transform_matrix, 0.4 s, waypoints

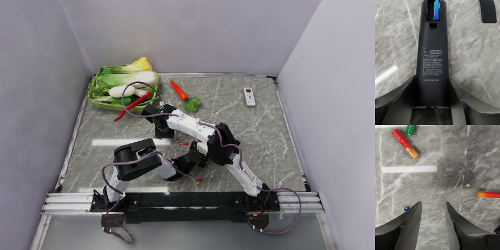R 304 102 57, 37 1 -93, -1 -100 -1, 37. L 240 -88 18, 73 -59 -34, -63 -78 0, 47. Camera -181 20 953, 52 -3 -85, -1 -100 2
right matrix: 0.929 -0.013 0.370 0.304 -0.017 -1.000 0.009 0.102 0.370 -0.015 -0.929 0.057; gripper: 0.037
left matrix: 0.268 -0.628 0.731 0.240 -0.214 -0.779 -0.590 -0.088 0.939 0.001 -0.343 0.018; gripper: 0.047

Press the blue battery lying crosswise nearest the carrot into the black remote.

right matrix: 0.928 0.143 0.344 0.274 0.133 -0.990 0.052 0.143 0.348 -0.003 -0.937 0.055; gripper: 0.038
left matrix: 0.267 -0.630 0.730 0.240 -0.215 -0.777 -0.592 -0.088 0.939 0.001 -0.343 0.018; gripper: 0.002
